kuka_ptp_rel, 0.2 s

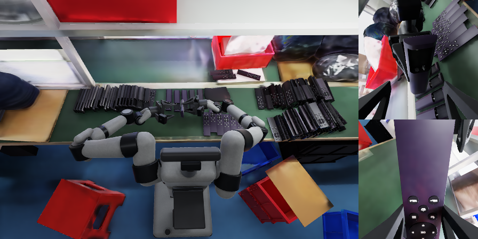R joints -36 38 -54 -73 -9 -65 -21, 418 -12 171, -3 99 -14, 59 13 80, 41. L joints -33 74 -55 -120 -11 -34 -9, 372 53 216, 24 -92 -30, -59 11 -80, 63. Camera -184 47 1194, 45 -3 -89, -4 -100 1

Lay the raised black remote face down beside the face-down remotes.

R: PTP_REL {A1 1.61, A2 -1.15, A3 0.62, A4 0.93, A5 1.03, A6 -0.92, A7 1.00}
R: GRIP(30.7)
L: PTP_REL {A1 1.22, A2 -0.71, A3 -0.05, A4 0.30, A5 0.67, A6 -0.30, A7 1.58}
L: GRIP(64.0)
